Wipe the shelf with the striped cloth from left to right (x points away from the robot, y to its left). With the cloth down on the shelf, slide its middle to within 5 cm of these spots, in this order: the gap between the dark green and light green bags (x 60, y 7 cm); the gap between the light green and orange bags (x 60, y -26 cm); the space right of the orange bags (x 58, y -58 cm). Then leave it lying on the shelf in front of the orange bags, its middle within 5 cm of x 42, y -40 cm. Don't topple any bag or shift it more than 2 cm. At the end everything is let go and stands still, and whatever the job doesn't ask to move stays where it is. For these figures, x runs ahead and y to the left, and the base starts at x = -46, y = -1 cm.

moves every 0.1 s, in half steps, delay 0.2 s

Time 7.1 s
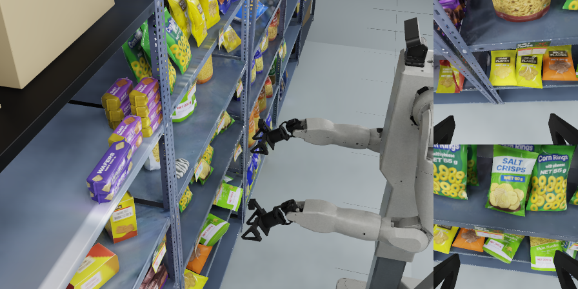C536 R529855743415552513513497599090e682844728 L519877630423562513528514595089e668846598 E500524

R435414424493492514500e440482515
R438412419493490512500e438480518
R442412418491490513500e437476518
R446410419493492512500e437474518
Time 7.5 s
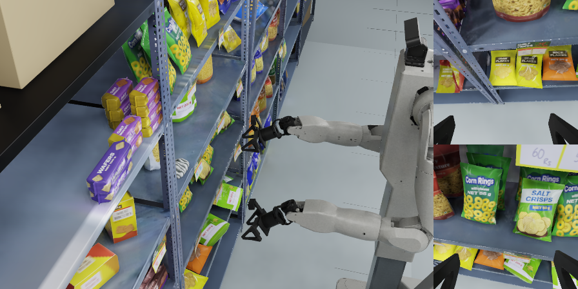C536 R517840725411545504506505600090e671841731 L519877630423562513528514595089e668846598 E500524

R452412417492490510500e437472518
R457416414494490508500e435470519
R462418417494490508500e435466519
R467420418496490507500e435464521
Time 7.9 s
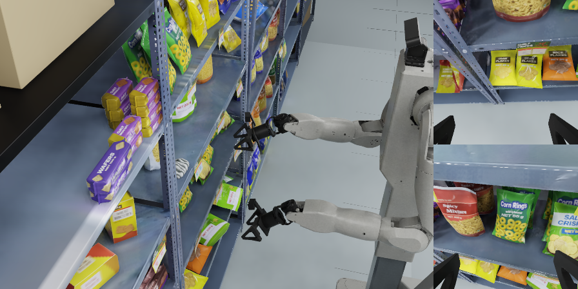C536 R510827709409541495500511599090e661838733 L519877630423562513528514595089e668846598 E500524

R472426421497490505500e437462520
R478432421497490503500e437460520
R481434424497490503500e439458520
R486440427500492500500e441456519
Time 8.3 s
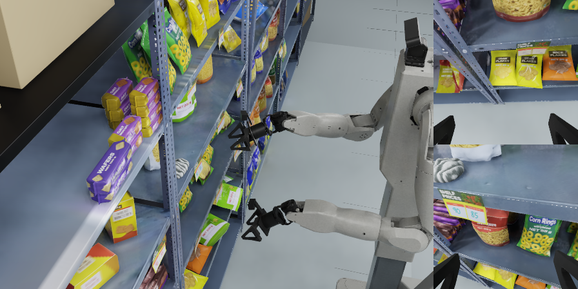C536 R505813689409538486491515598090e648831737 L519877630423562513528514595089e668846598 E500524

R490448435502492500500e443454519
R494450436502492500500e447454520
R496458443501494498500e449452519
R499464449503494497500e451452519
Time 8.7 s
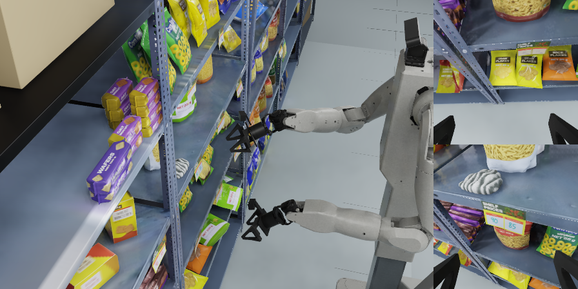C536 R504806675410540480485515598090e639824740 L519877630423562513528514595089e668846598 E500524

R500468452505494497500e453452518
R502474460505496497500e457452517
R503478464505496497500e459452517
R503482470507498496500e461452516
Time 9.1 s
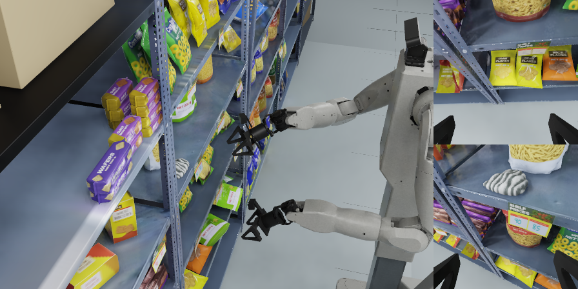C536 R505802663413544476480513597090e630816743 L519877630423562513528514595089e668846598 E500524

R502486477509498494500e465452515
R503488481507498494500e467454515
R505490486507500496500e470456514
R504494491509500496500e475460515 L500496500
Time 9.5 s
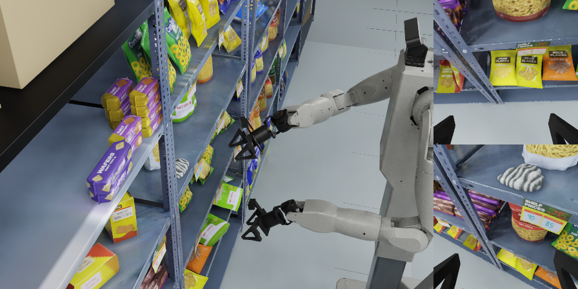C536 R508801655417550476478509597090e622807746 L519877630423562513528514595089e668846598 E500524

R502496493507500496500e476462512
R503494497507500496500e480464509
R502496501507502496500e482468511
R500498502505502497500e485472508
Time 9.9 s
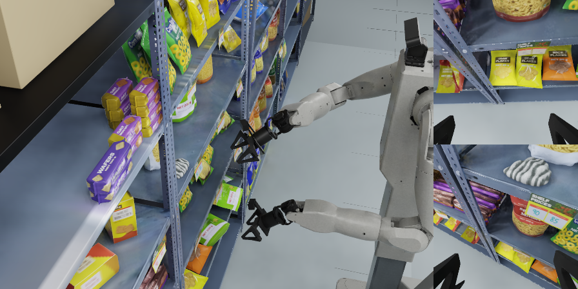C536 R509802653419554478477505597090e618801748 L519877630423562513528514595089e668846598 E500524

R500496500505502497500e487474505
R500496502e489480505
R499496502e493484506
R499498504502502500500e497490505
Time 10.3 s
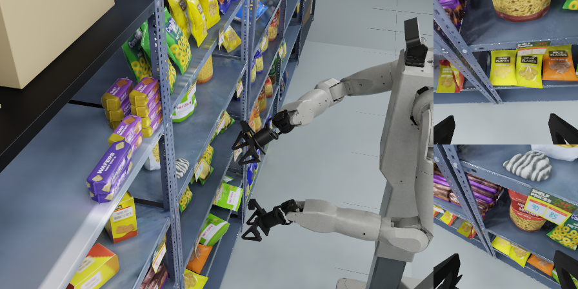C536 R510802652420557481478501598090e615797749 L519877630423562513528514595089e668846598 E500524

R499498504e499494502
R499496502
hold
hold
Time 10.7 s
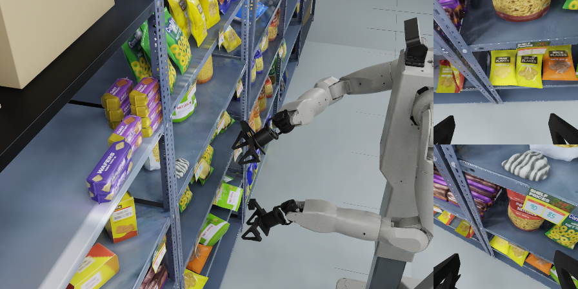C536 R510802653420557482479501598090e614795749 L519877630423562513528514595089e668846598 E500524

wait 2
B504502500
B509504499
B513505498
B517507498
B518507498
B518508499
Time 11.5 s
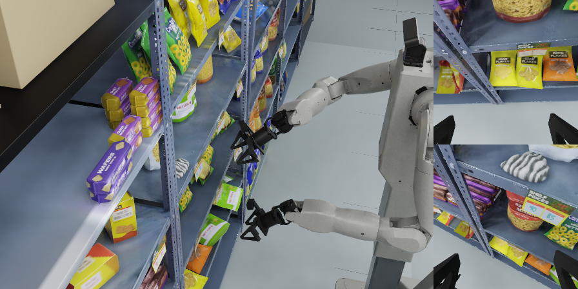C536 R508802653420557482479501598090e612795749 L517877630423562514528514595089e666846598 E500524

B518508498
B518508498
B518508498
B518508498
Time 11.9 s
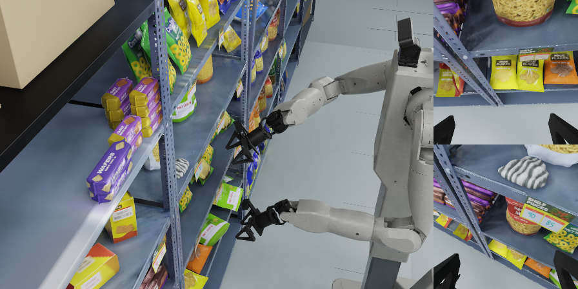C536 R503802653420557483479501598090e608795749 L512877630423562514528514595089e661846597 E500524

B518508498
B518508499
B518508499
B518508498
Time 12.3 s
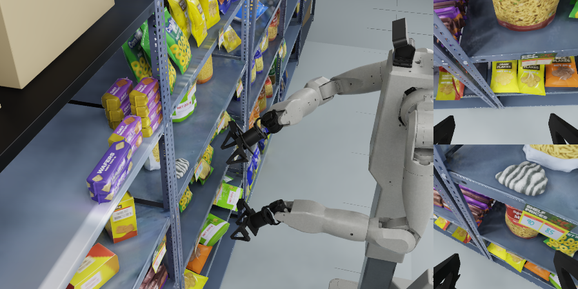C536 R498802653420557483480501598090e604795749 L507877630423562514528514595089e656846597 E500524

B518508498
B518508498
B518508498
B518508498
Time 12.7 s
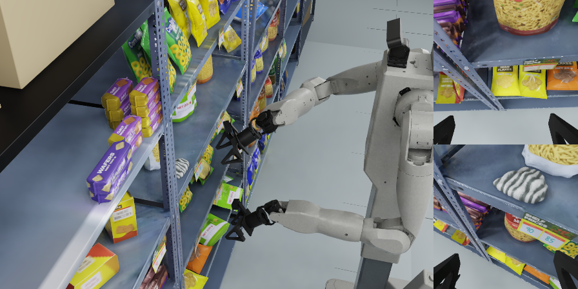C536 R494802653420557483480501598090e599795748 L502877630423562514529514595089e651846596 E500524

B518508498
B518507498
B518507498
B518507498
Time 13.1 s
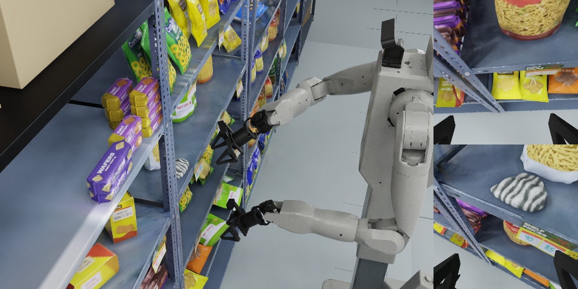C536 R489802653420557483480501598090e595795748 L498877630423562515529514595089e646846596 E500524

B519508499
B519508499
B519508498
B518508498
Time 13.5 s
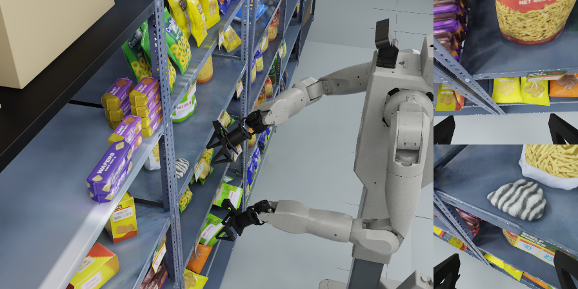C536 R484802653420557484481501598090e590795748 L493877630423562515529514595089e641846596 E500524

B518508498
B518508498
B518508498
B518508498
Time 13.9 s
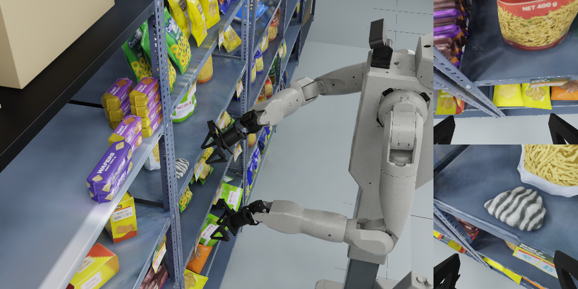C536 R480802653420557484481501598090e586795748 L489877630423562515530514594089e637846595 E500524

B518508498
B518508498
B518508499
B518508499
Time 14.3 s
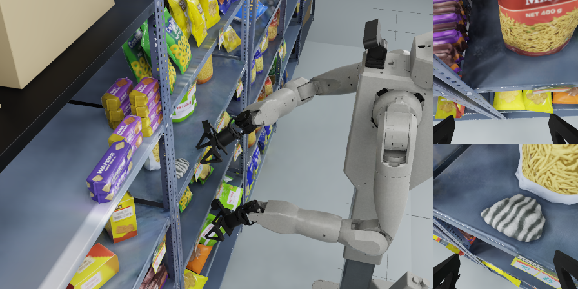C536 R475802654420557484481501598090e582795747 L484877631423562515530514594089e632846595 E500524

B518508499
B518508498
B518508498
B514506498
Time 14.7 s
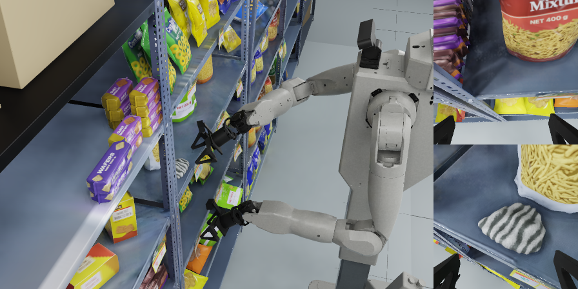C536 R470802653420557484482501598090e577795747 L478877630423562516530514594089e626846594 E500524

B509504499
B505503499
hold
hold
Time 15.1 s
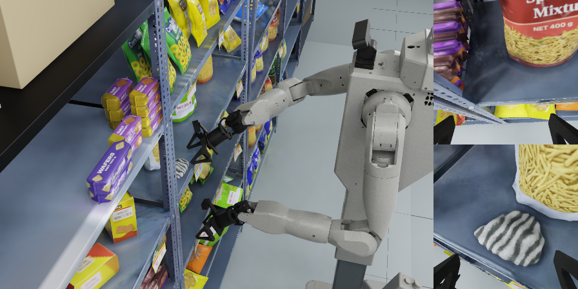C536 R467802654420557485482501598090e574795747 L475877631423562516531514594089e623846594 E500524

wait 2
R490500501500502500494
R479500500500504500494
R456502498498510501481
R442500494498514501485
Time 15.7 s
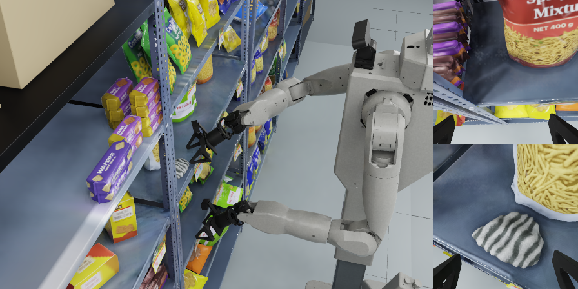C536 R465803654420558486483500599085e573795746 L475877631423562516531514594089e623846594 E500524

R441502490500514500481
R447502490500512500490
R461510495499508502492
R474518497
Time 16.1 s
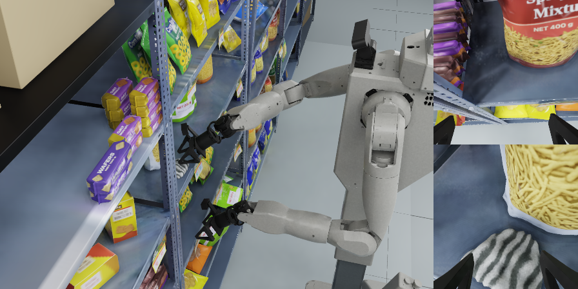C536 R454806654419559493492501600056e570794739 L475877631423562516531514594089e623846594 E500524

R487530498
R492540500
R498532499
R502526499
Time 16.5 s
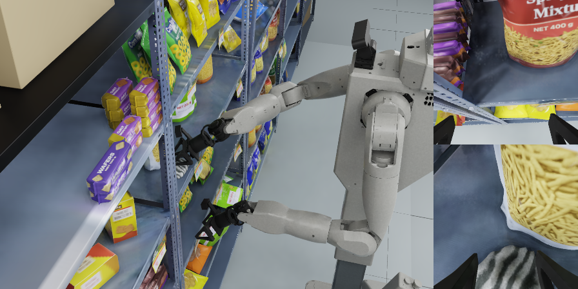C536 R450808654418557495494501600055e568793735 L475877631423562516531514594089e623846594 E500524

R501510498
hold
hold
hold
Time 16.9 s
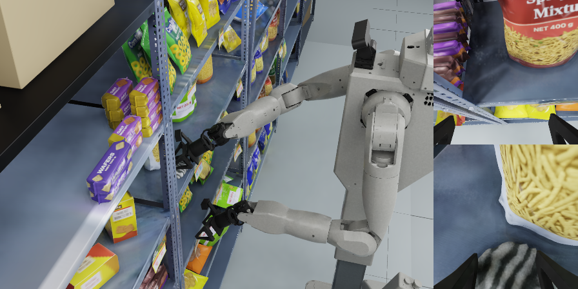C536 R450812654418557495495501600055e569795735 L475877631423562516531514594089e623846594 E500524

R499500498500500500460
R499500498500500500460
R502500499499500498460
R501502502501500498470
